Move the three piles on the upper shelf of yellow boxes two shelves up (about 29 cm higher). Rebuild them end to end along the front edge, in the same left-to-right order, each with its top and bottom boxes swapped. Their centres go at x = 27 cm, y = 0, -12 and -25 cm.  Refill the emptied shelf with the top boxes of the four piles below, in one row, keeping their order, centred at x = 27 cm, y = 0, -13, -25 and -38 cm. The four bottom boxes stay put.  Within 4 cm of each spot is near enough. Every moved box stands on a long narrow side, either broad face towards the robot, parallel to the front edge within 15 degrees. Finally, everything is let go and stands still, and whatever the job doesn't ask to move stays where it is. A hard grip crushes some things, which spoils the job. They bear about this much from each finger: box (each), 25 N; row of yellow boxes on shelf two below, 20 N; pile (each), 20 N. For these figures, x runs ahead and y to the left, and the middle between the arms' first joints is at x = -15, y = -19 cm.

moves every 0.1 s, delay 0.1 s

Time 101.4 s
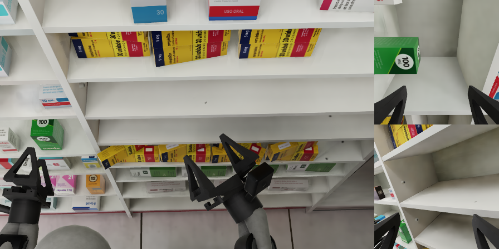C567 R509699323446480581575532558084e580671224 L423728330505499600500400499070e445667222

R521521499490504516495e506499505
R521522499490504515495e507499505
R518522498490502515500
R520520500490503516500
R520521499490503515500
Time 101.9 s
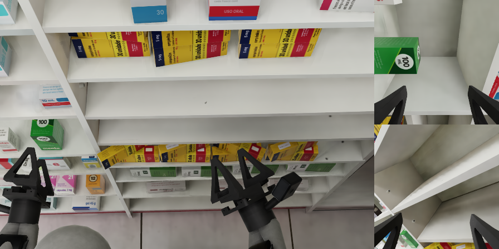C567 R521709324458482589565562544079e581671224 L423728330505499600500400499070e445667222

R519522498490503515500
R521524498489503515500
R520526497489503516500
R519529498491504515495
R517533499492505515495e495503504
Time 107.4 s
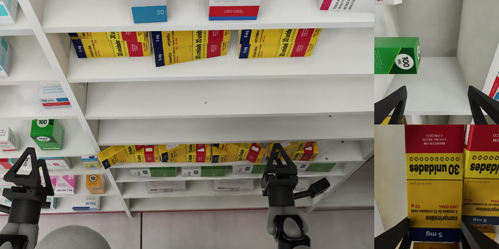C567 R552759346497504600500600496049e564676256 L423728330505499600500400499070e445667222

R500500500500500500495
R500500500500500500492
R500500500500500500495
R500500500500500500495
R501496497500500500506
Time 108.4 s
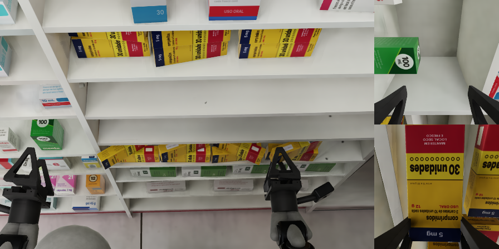C567 R553755340496502600500600498047e568677245 L423728330505499600500400499070e445667222

R505500474
R503490478499496500500
R504477478499493500500
R505461481500489500500e534482458
R505460480499487500500e539477463
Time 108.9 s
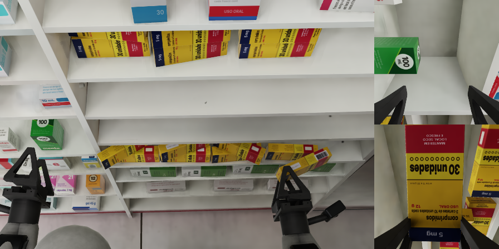C567 R556747328490503599501600497047e578674229 L423728330505499600500400499070e445667222

R502459482499486500500
R502461487499487500500
R503477493499492500500
R501494496499497500500e513492500
hold
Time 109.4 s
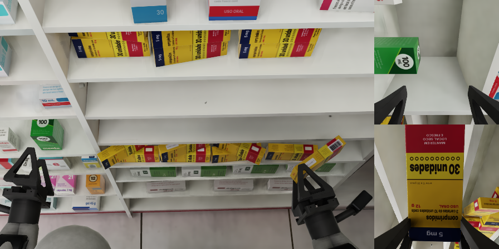C567 R558730323472503596502600498047e594664219 L423728330505499600500400499070e445667222

R498501499
hold
R502500500
R505500515501499501500
R508500529502497501500
R511498537503496501500
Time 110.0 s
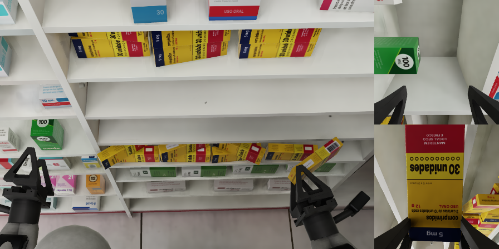C567 R558731325471504596501600496047e595664221 L423728330505499600500400499070e445667222

R509496539503496502500
R509499537503497502500
R505498525502498501500
R501499515
R499506508
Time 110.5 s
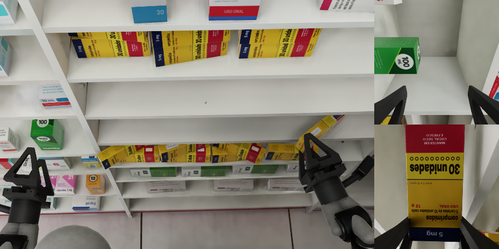C567 R563730341466500594501600501047e595667234 L423728330505499600500400499070e445667222

R498511503
R497511501
R496505501
R497500501
R497498501501499500521
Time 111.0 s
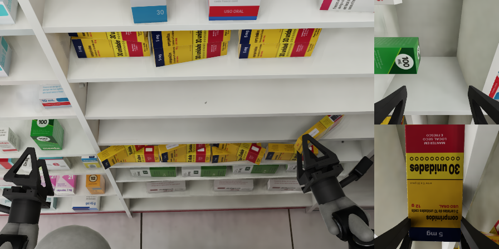C567 R563735342467501594500600499047e593668236 L423728330505499600500400499070e445667222

R497499500501499500521
R497499500501499501514
R497500500
hold
hold
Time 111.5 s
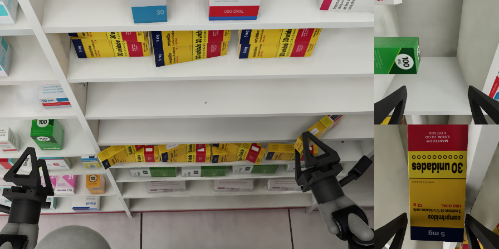C567 R562735342466499594499600500067e593668236 L423728330505499600500400499070e445667222

hold
R504500487
R508500475
R511499475497499499500
R513496485496497498500
R507482500494494496500
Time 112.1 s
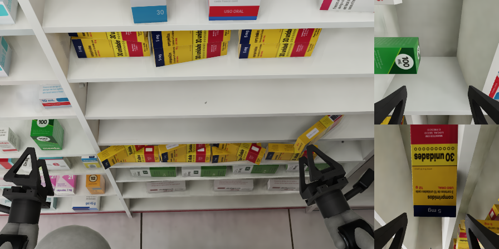C567 R564735334464502593499600498067e596666232 L423728330505499600500400499070e445667222

R503469510493492495500
R493477514496494498500
R490494513
R487505513
R487505512
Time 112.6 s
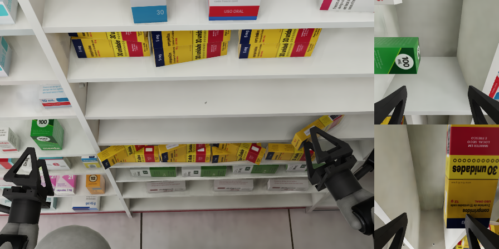C567 R563726340457508590504600493067e603661234 L423728330505499600500400499070e445667222

R490503516
R492499520
R493500519
R495501515
R496501512
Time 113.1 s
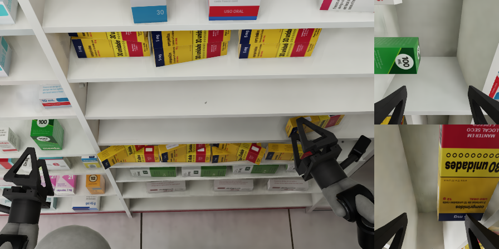C567 R558728347457508590504600492067e599665239 L423728330505499600500400499070e445667222

R498501507
R498501505
R498502505
R498502507
R498501508
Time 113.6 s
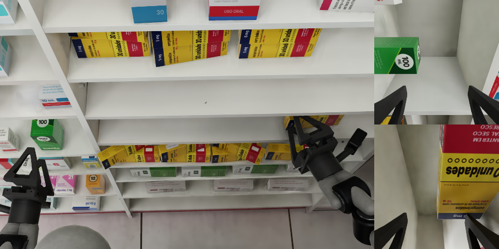C567 R557728350457508590504600492067e597666242 L423728330505499600500400499070e445667222

R499501508
R499502505
R500501502
hold
hold
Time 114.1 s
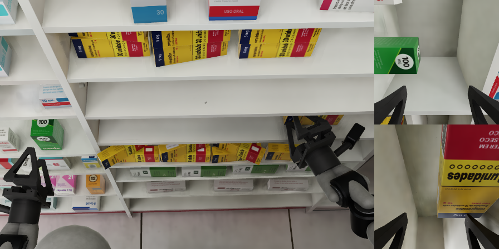C567 R556728353457508590504600493067e596666243 L423728330505499600500400499070e445667222

hold
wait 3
R500500485
R500500470
R500502465
R500512466500502500500
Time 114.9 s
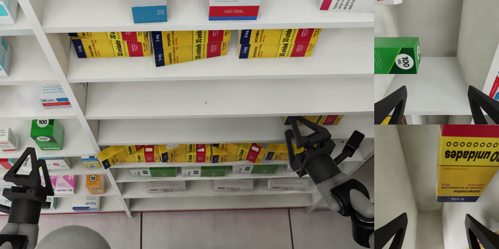C567 R555729346456510589504600491067e598666239 L423728330505499600500400499070e445667222

R499514470502503500500
R498511479501503500500
R496519486501504500500
R492528490502505500500
R490533489502505500500
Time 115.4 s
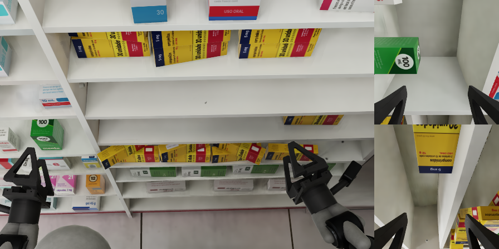C567 R554736334459508591503600492067e595667232 L423728330505499600500400499070e445667222

R490530492502506500500
R491526495503506501500
R492522498503505501500
R494518498502504500500
R497509500
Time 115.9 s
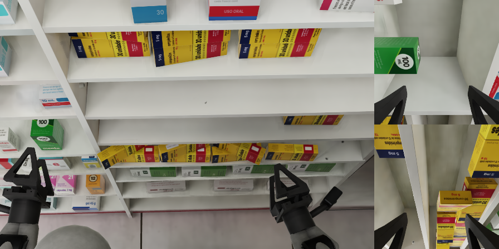C567 R549751329467507594501600493067e583673235 L423728330505499600500400499070e445667222

R497507503
R497508505502502499500
R497508505
R497505505
R499505505502501500500
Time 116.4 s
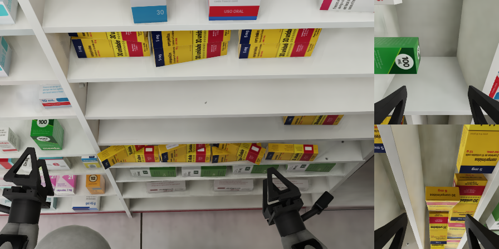C567 R546756329469506595501600494067e577675239 L423728330505499600500400499070e445667222

R499505504
R499505504501502500500
R499504504
R500502503
R502500503
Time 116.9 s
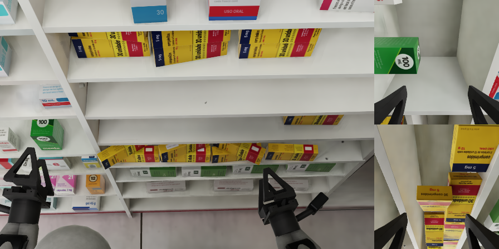C567 R545759330470505595501600495067e574676243 L423728330505499600500400499070e445667222

R503499503
R502499502
R502499501
R503499501
R502499501
hold
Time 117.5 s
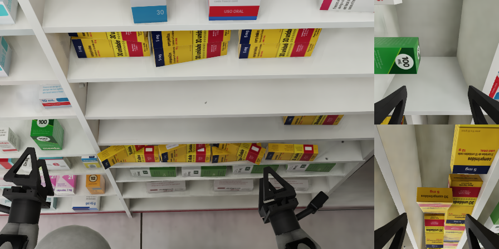C567 R545759330471505595501600495067e573676244 L423728330505499600500400499070e445667222

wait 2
R497499511
R494499522
R492498527
R493496526
R493499520
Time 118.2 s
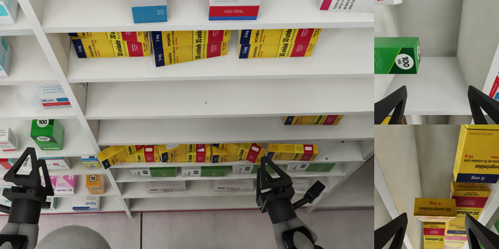C567 R544759338471504596502600496067e571676250 L423728330505499600500400499070e445667222

R494501517
R495500511500500501495
R497498506501500501495
R498499501500500500492
R499502498499500500492
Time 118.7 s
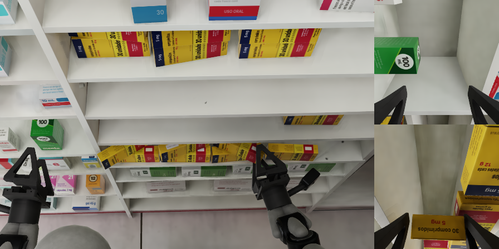C567 R542758344471503596502600497061e568676257 L423728330505499600500400499070e445667222

R499501499500500500492
R499500499500500500494
hold
hold
hold
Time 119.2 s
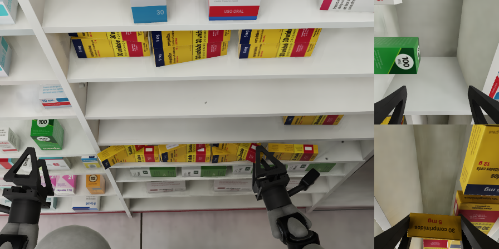C567 R542758344471504596502600497051e568676257 L423728330505499600500400499070e445667222

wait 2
R500500500500500500495
R500500501500500500495
R500500501500500500492
R500500500500500500495
R500501500500500500492
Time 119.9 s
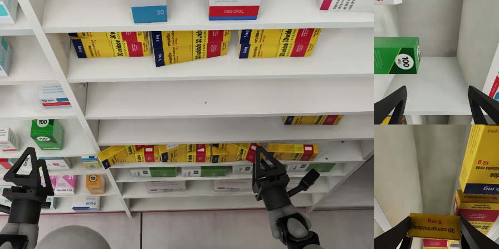C567 R542759343471504596502600497048e568676257 L423728330505499600500400499070e445667222

R500500500500500500495
R500500500500500500495
R501496496500500500506
R501492494
R503492484
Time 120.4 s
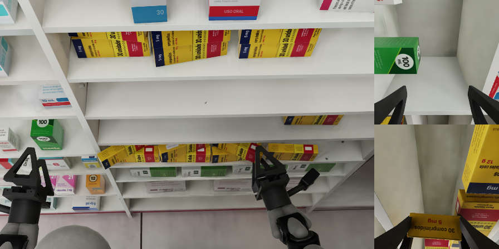C567 R541757344471503596501600497047e569676255 L423728330505499600500400499070e445667222

R506496475
R507499465
R508499460
R505500472e505498471
R505490477498503500500e505496466
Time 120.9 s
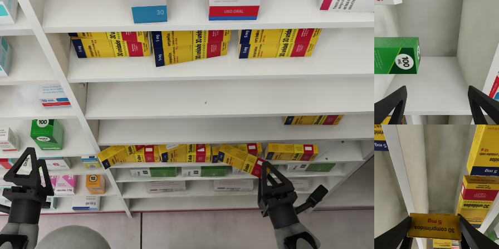C567 R545754331471503596501600497047e576675239 L423728330505499600500400499070e445667222

R505477480499504500500
R504462482501506500500
R508460483499507499500
R505457488499507500500
R504459492499507500500
